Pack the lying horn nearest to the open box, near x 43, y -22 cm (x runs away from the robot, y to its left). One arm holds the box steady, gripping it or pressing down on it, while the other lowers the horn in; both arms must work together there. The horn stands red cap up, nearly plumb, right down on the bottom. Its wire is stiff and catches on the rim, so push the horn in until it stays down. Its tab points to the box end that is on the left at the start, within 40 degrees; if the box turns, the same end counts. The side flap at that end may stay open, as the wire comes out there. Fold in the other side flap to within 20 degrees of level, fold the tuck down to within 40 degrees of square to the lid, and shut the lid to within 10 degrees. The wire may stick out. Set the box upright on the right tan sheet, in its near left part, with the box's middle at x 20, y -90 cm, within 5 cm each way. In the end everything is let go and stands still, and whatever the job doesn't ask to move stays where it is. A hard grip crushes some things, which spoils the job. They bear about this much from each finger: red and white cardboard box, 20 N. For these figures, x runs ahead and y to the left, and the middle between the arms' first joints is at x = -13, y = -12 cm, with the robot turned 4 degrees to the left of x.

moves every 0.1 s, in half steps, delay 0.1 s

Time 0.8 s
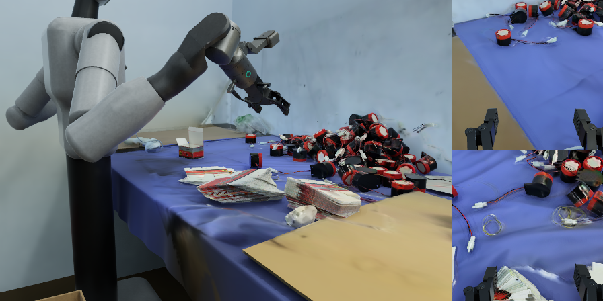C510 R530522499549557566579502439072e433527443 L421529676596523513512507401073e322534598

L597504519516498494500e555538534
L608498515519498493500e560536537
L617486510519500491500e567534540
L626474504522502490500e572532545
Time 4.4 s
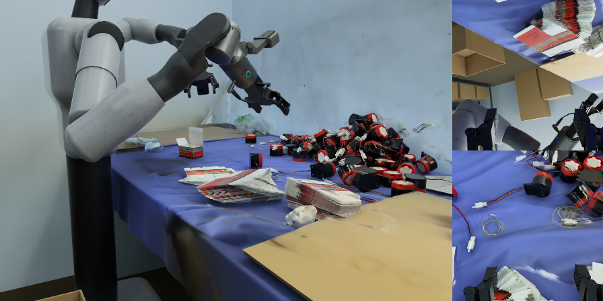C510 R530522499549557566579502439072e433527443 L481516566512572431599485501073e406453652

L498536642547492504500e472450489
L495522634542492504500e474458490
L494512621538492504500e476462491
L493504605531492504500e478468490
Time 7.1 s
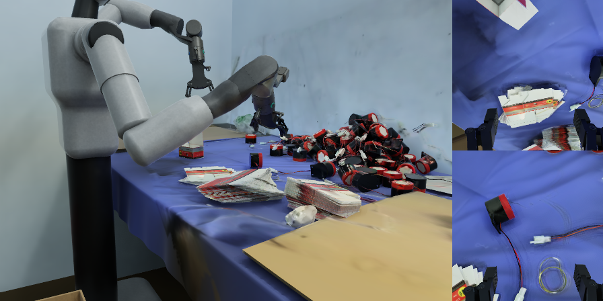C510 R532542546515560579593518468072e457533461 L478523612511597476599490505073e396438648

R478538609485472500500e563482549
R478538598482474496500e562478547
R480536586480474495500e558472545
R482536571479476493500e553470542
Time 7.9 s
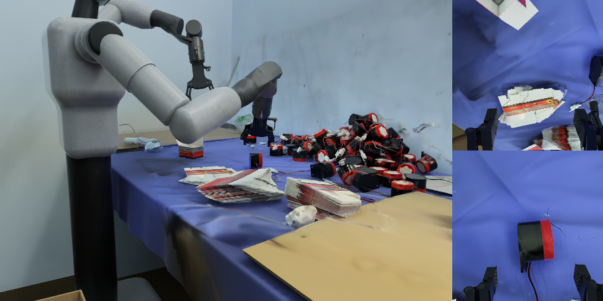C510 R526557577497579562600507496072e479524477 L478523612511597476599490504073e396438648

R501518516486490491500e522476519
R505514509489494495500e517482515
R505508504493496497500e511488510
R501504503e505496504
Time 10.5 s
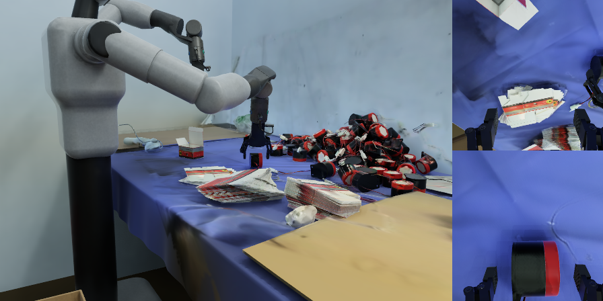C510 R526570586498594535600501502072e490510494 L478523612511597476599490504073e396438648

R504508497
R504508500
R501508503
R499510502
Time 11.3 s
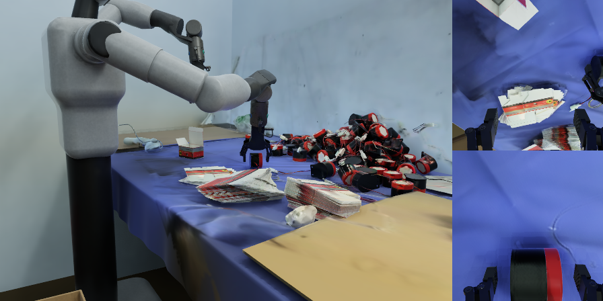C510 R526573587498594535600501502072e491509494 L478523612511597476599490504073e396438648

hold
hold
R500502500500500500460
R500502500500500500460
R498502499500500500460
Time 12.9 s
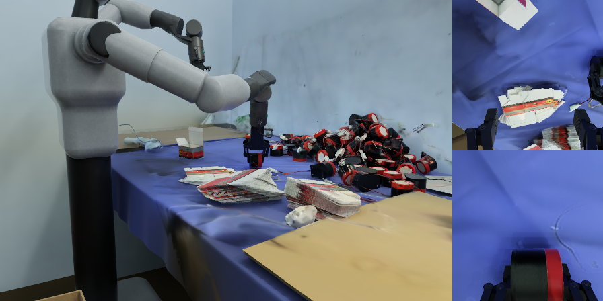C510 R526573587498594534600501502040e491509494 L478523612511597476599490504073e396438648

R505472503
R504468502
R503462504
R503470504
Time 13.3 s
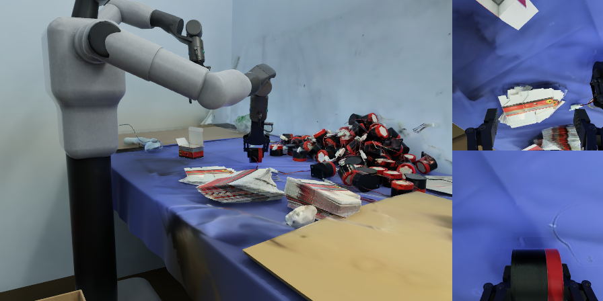C510 R526568587498594534600501502040e492507494 L478523612511597476599490504073e396438648

R504482502
R504490502e505486498
R502494501
R506494501
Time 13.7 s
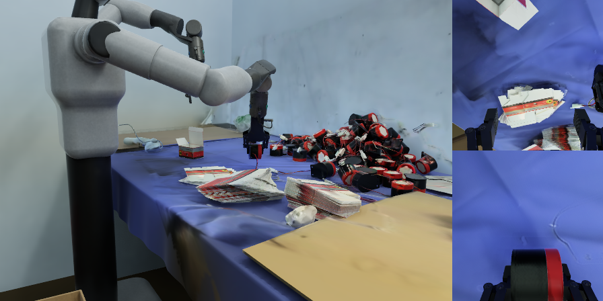C510 R525565587498594535600502502040e492505493 L478523612511597476599490504073e396438648

R504494502
R504494502
R503496504
R501496503
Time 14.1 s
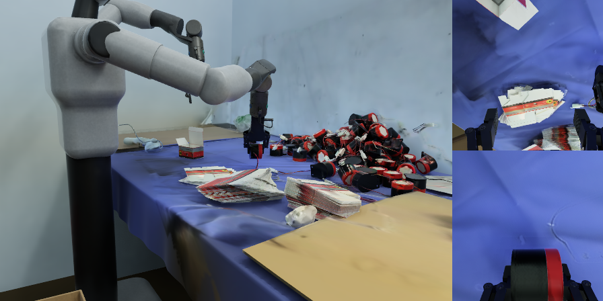C510 R526565587498594534600501502040e493505493 L478523612511597476599490504073e396438648

hold
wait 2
R504500502500498496490e502498501
R518500504500494487490e502494501
R533498509500486476490e504490502
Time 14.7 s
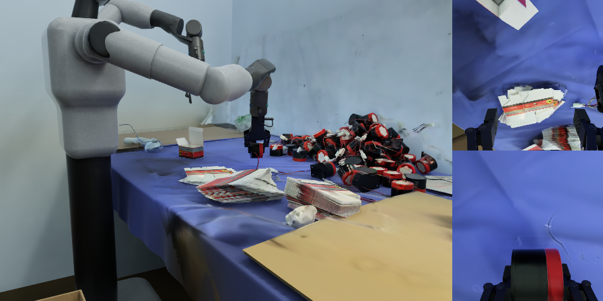C510 R527564588500594535600498503040e493504493 L478523612511597476599490504073e396438648

R549494514499480464490e506484501
R558488523501476454490e507480499
R563476536504470444490e508476497
R559466548506462441490e508472497
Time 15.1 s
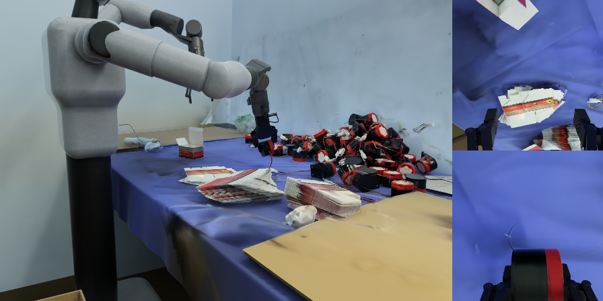C510 R538562592521590538594470518040e494501494 L478523612511597476599490504073e396438648

R548452562509456438490e510468498
R531444572512452437490e508464497
R502440580514446438490e508462497
R472440584517442444490e506462496
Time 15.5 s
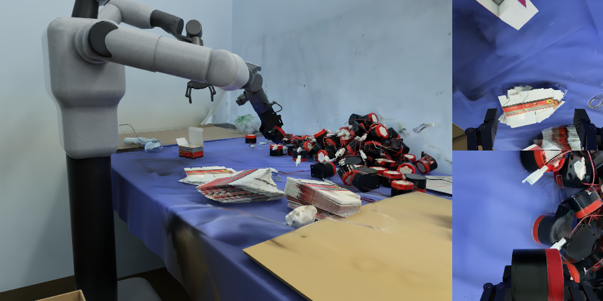C510 R546551607543571556561431539040e496494493 L478523612511597476599490504073e396438648

R440446580518438451490e507462494
R413456568519436458490e505460494
R388468551518434466490e503460493
R373482531517434477490e503462493
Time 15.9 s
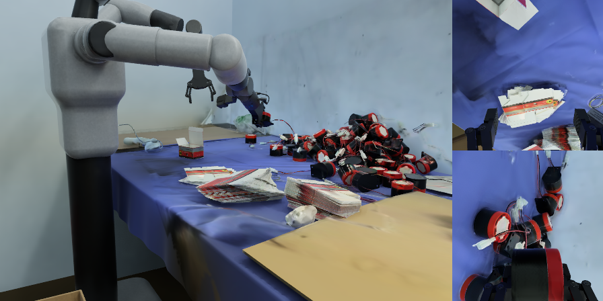C510 R532539623531546583514411544040e497487492 L478523612511597476599490504073e396438648

R363490509515436487490e502462492
R365498488511442494490e500464491
R370502470511448501490e500466491
R381506458508452506490e500470491
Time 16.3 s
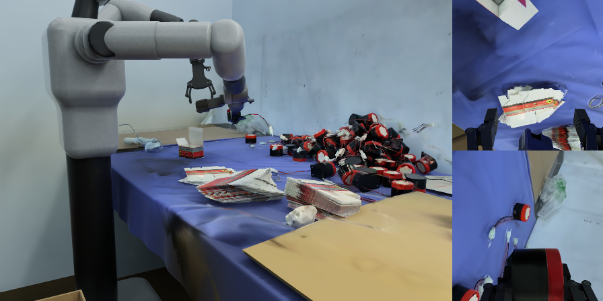C510 R503536625494533594489406533040e497479491 L478523612511597476599490504073e396438648

R398506450504460511490e500474491
R415502449503468512490e497476492
R433500453501474512490e499480493
R455502464500482509490e498486495
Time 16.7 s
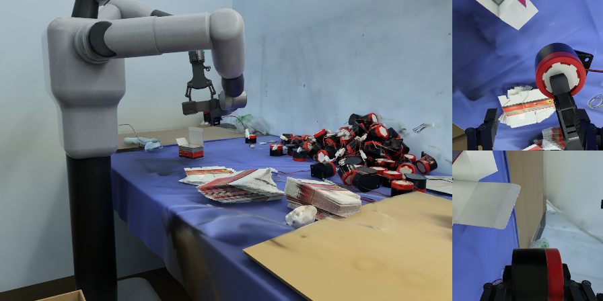C510 R483536615466528590488404525040e497474489 L478523612511597476599490504073e396438648

R477500478500490504490e499492497
R492502489e499498497
hold
hold
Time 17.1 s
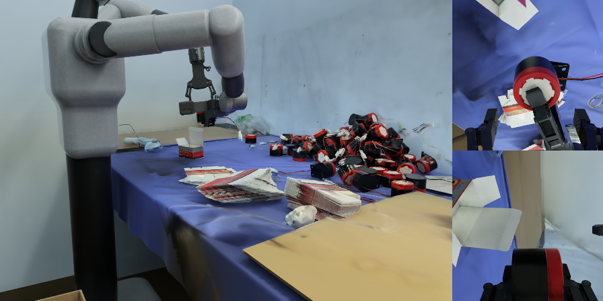C510 R478536612459527587489404524040e497473489 L478523612511597476599490504073e396438649

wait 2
L503508499
L503516499
L503522499
L503520499
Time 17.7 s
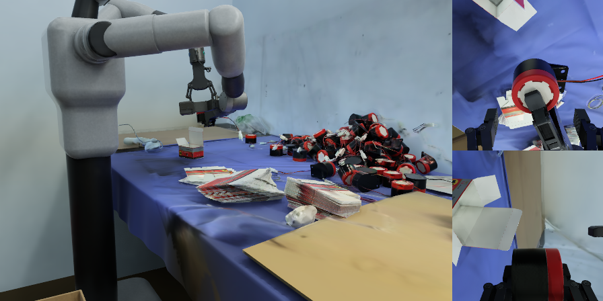C510 R478536612459527587489404524040e497473489 L479525613511597476599489505073e397438649

L501518498
L501516498
L501516498
L501512498
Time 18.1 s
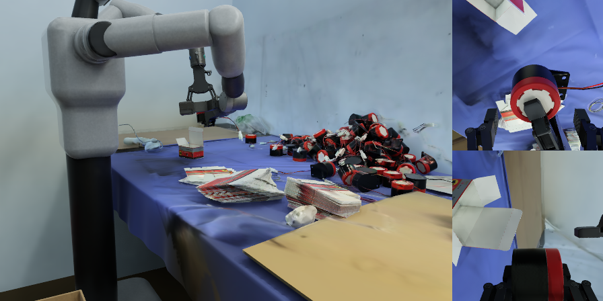C510 R478536612459527587489404524040e497473489 L479528612511596476599490505073e398439649

L501512498
L501512498e504512506
L501512498e503514508
L500510496
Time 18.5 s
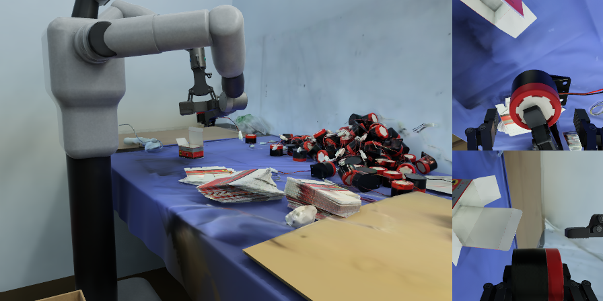C510 R478536612459527587489404524040e497473489 L479530612511597477599490504073e399441649

L500510496
L501510498
L501510498
L502510496
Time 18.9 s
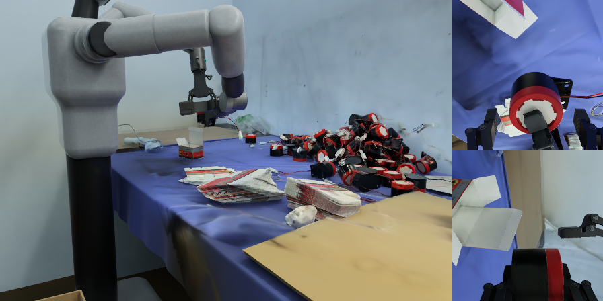C510 R478536612459527587489404524040e497473489 L479531612511597476599490505073e399442650

L500512496
L499512497
L499512497
L501508498
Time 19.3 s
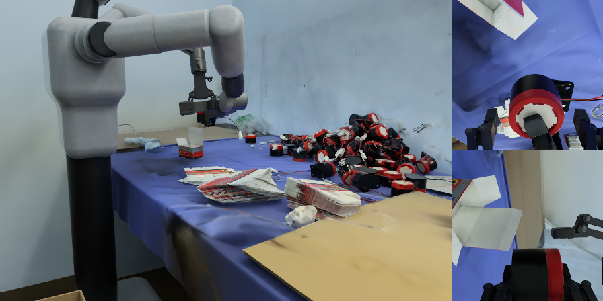C510 R478536612459527587489404524040e497473489 L480533611511596476599490504073e400443650

L500504500
hold
hold
L500502500500498500460
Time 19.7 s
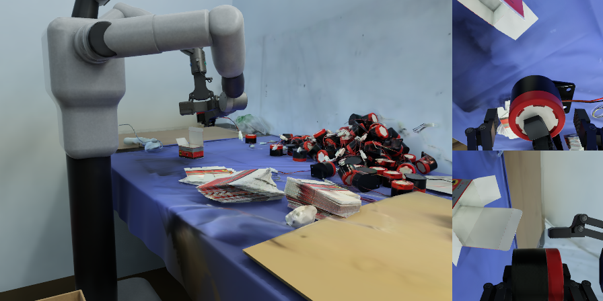C510 R478536612459527587489404524040e497473489 L480533611511596476599490504073e400443650

L500502500500498500460
L500502500500500500460
L498502499500500500460
L498500499500500500460
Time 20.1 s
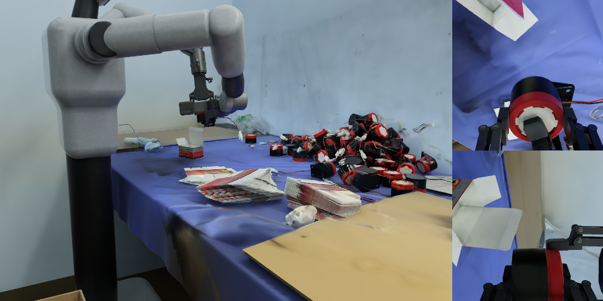C510 R478536611459527587489404524040e497473489 L480534611511597477599490505051e400443650

L500500500500500500460
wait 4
R499500502500500500524
R499500502500500500524
R500500500500500500521
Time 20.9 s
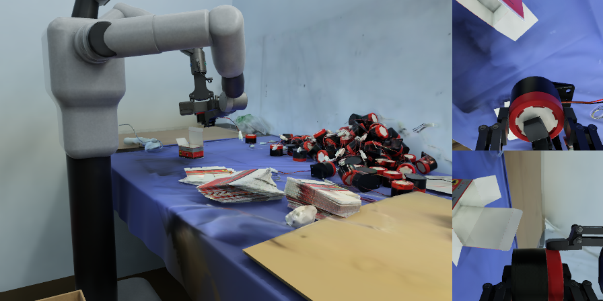C510 R478536612459527587489404524050e497473489 L480534611511597477599490505051e400443650

R500500500500500500505
hold
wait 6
R505498489
R510494478
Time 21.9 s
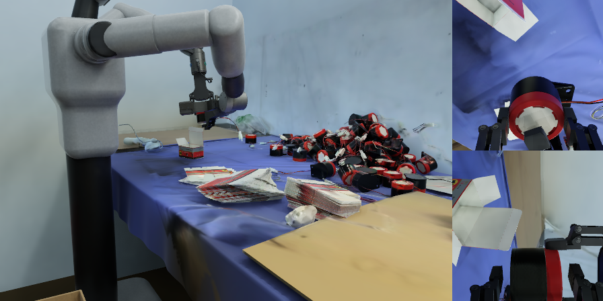C510 R478536611459526587490404524062e497473488 L480534611511597477599490505051e400443650

R515492474
R513492473
R512494475e496510467
R513496473e494514466 L497500501
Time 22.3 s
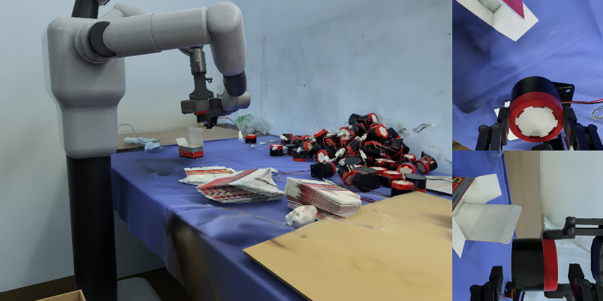C510 R480535607459527587489404524062e496472484 L480534611511597477599490505051e400443650

R514496475 L494500504
R515498474 L493502506
R513498477 L495502506
R509508486490502511505 L493500506501486503490
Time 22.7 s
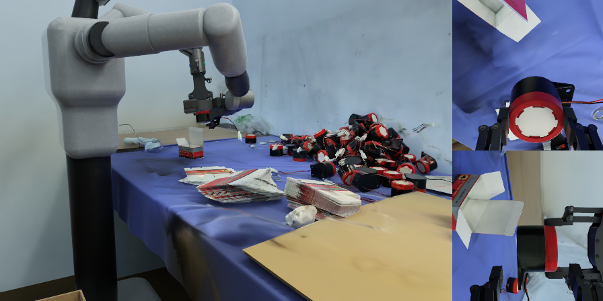C510 R483534602459526587490404524062e495473479 L479534612511597476599490505051e399443650

R504516495479504521505 L492500507500472504490
R505526503476506522500 L493500506500470504490
R503528508479504521500e504510520 L495500506500470504490
R501524507484502515500e504514515 L496500505501478503490e493512510
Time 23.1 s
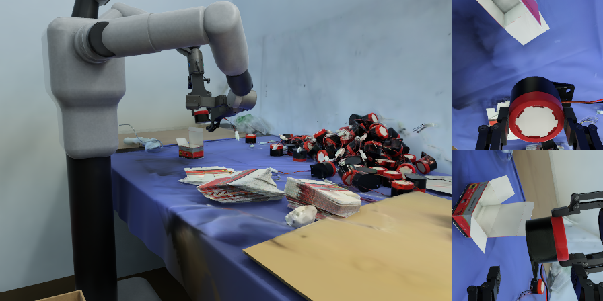C510 R483537601457531585504407537067e495472481 L477534613512597478597493523051e398443651

R502522510486504516500 L496500505501478503490e494514513
R502524510483504518500 L496502500500474504490
R499526506483502517500 L496502500501478503490
R501528507483502517500 L495500502501478503490
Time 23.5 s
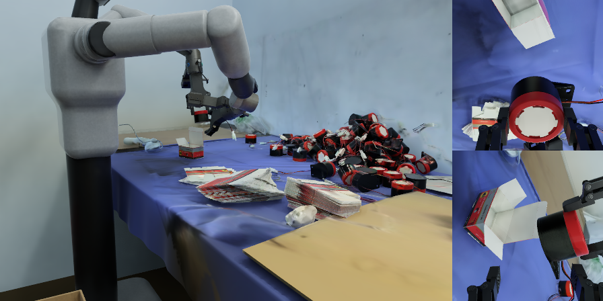C510 R483542603455535582517413547067e496474485 L477534614513597482592495539051e397444652

R500532509481504518500 L492500503498474504490
R501528507482504514500e503516517 L494500504498478504490
R501526507483504517500e501520516 L494502504500478504490
R504524511482504520500 L494502504500474504490
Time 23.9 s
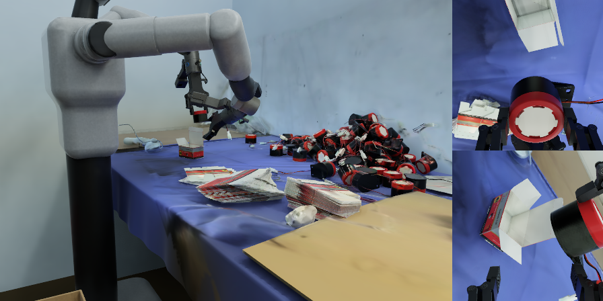C510 R483547605452539578528422556067e497475491 L476534615514598484584497554051e396445653

R500524509484502515500 L494502504501478503490
R501526507484504515500 L494502504501478503490
R501530507480504519500 L492500503500474504490
R501528507483502517500e500524520 L492500503500478504490e498482490
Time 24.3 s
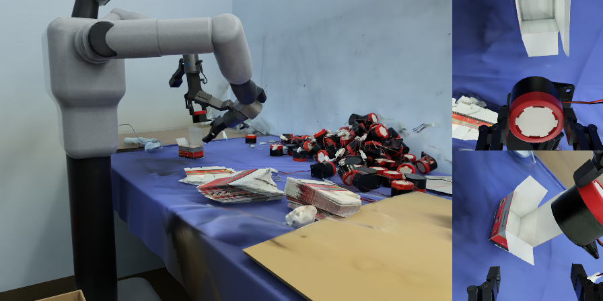C510 R483551607449542575540434564067e497477496 L474534616514598487573499568051e396446654

R501528507484502515500e499528517 L493502506501478503490e498472486
R502526510483506518500 L494500513503474504490
R502522510484504515500 L491500509503478504490
R502526510483502517500 L492500507501478503490e498476486
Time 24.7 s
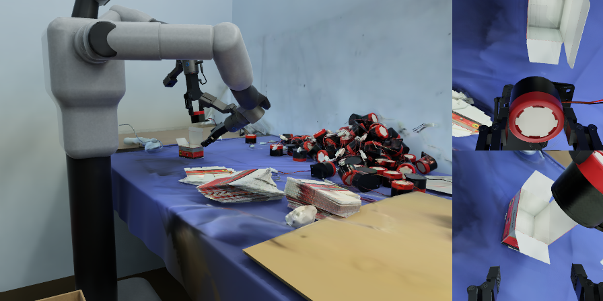C510 R483556609445544571549448570067e497482501 L473535617513598489560501580051e396443653

R502530510482504520500 L490502507500474504490e499466478
R500526509484504515500 L493500514505478504490
R501524507484504515505 L493500510503478504490
R502526510483504518505 L493500510503472504490
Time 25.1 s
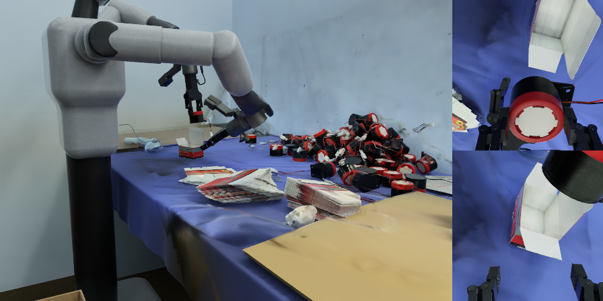C510 R483561610441545567556463574068e496486507 L471535618512599491545503589051e396439650

R502526510483504517500 L493500510503478504490e501472478
R502524510483504517500 L493500510503480504490
R502522510483504517500 L493500510503476504490
R502524510484504515500 L492500512503476504490
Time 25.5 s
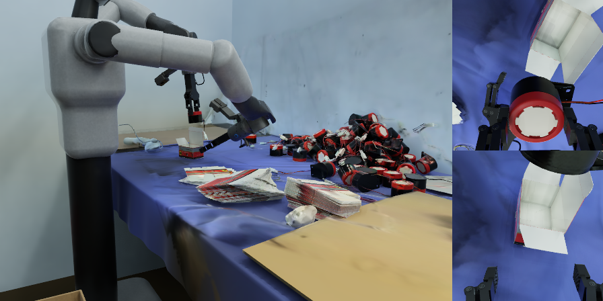C510 R482565612436545563561480576071e494491512 L470535619511599493529503596051e396435646

R500522509486504516500 L493500510503480504490e498494495
R501520507487504514500 L493500510501482503490e498502504
R501520507488502512500 L494502504498484504490
R503516508489502510500 L495502506501484503490
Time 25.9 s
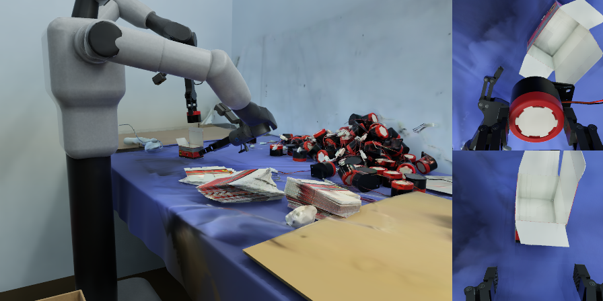C510 R482570614433544560564495576071e492497518 L469535620510599495514504599051e396433644

R502512505492502507500 L497500505502490501490
R504506502 L494500508503482504490e497506507
L489502508502470505490e500504504
L496502505499480502490
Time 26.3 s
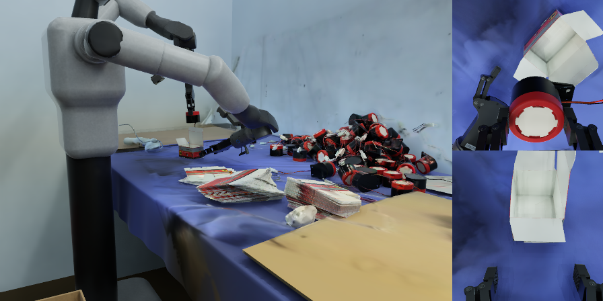C510 R482571614431544558565501576071e490500521 L468535621508600497501503600051e396432643

L494500508501482503490
L492500507500476504490
L493500510503478504490e498508508
L495500511503478504490e495518520
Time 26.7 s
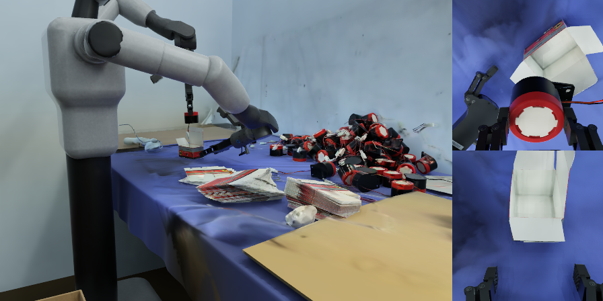C510 R483571614431544558565501576071e490500521 L466535622506600498485503599051e396430642

L493502501498478504490
L494502504500478504490
L495500506501486503490
L497498507502486501490e493520523
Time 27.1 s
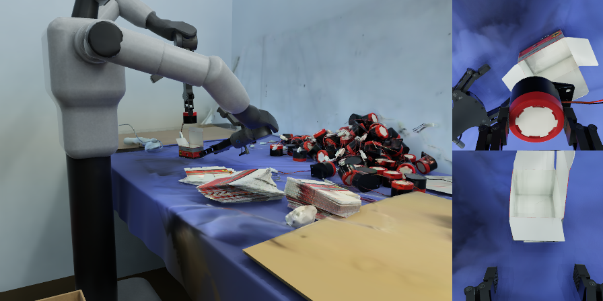C510 R483571614431544558565501576071e490500521 L465536623504600498470503595051e396432643

L494500508501480503490e493528530
L492504498498478504490
L496502500499486502490
L494500504501486503490e496520518
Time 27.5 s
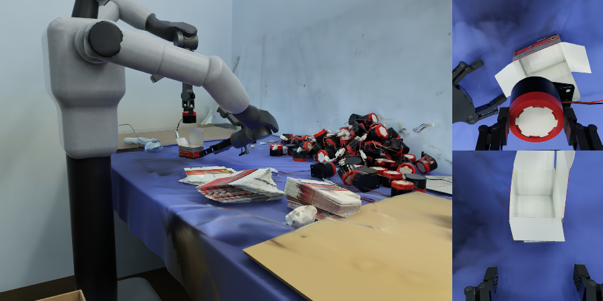C510 R483571614431544558565501576071e490500521 L464536624502600499458502591051e395435646

L493500506500480504490e495526524
L493502501498478504490
L495502502499486502490
hold
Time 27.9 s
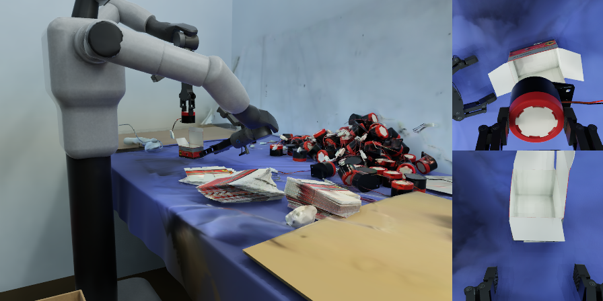C510 R483571614431544558565501576071e490500521 L463536625500600500446500584051e395437649

Le498510508
Le499510506
hold
hold
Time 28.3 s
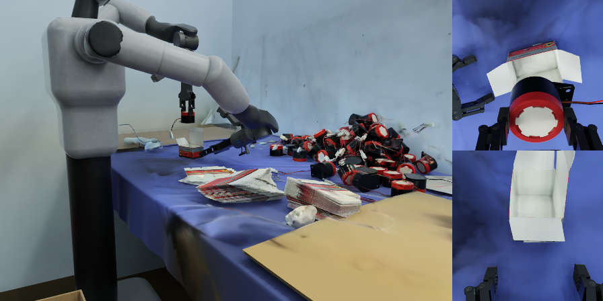C510 R483571614431544558565501576071e489500521 L463536625500600500445500584051e394438650

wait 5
R492504507
R484508515
R481508518
R484508515
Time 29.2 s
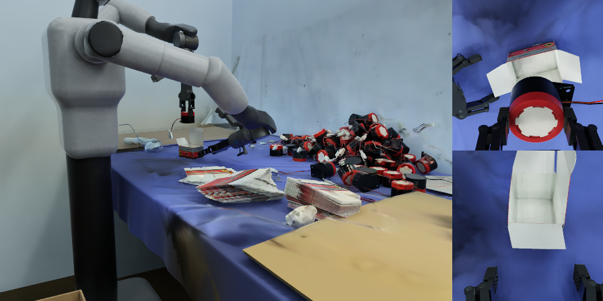C510 R480572616431543558565501576071e489501522 L463536625500600500445500584051e394438650

R485508513
R485510513
R487508509
R489506508
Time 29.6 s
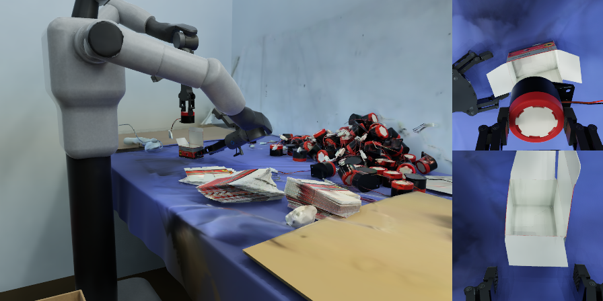C510 R478573619431543558565501576072e488501524 L463536625500600500445500584051e394438650

R489504508
R487504509
R489504506
R489504506
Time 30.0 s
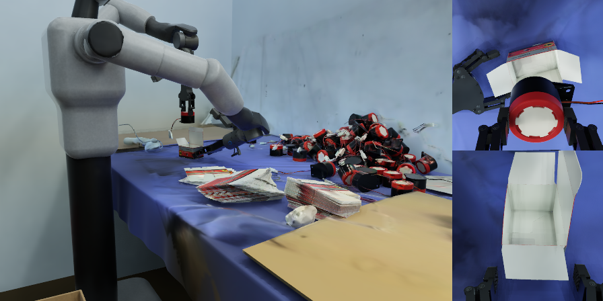C510 R476574621432543559565501576072e487502525 L463536625500600500445500584051e394438650

R491504505
R492502503
R494504504
R494502504
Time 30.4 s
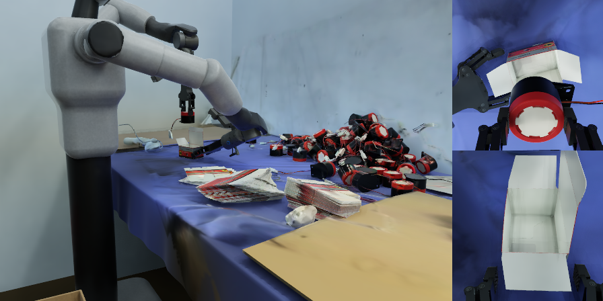C510 R474574623431543558565501576072e487502526 L463536625500600500445500584051e394438650

R493502506
R494502504
R491502505
R492502503
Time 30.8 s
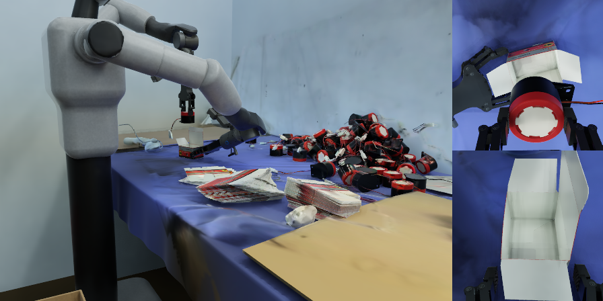C510 R473574624431543559565501576072e487502526 L463536625500600500445500584051e394438650

R491502505e501508494
R493502506e500508496
R494498508
R496500503
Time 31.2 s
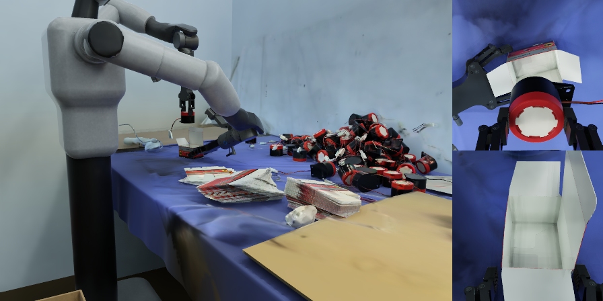C510 R471574625431544558565501576072e486503526 L463536625500600500445500584051e394438650

hold
hold
hold
hold
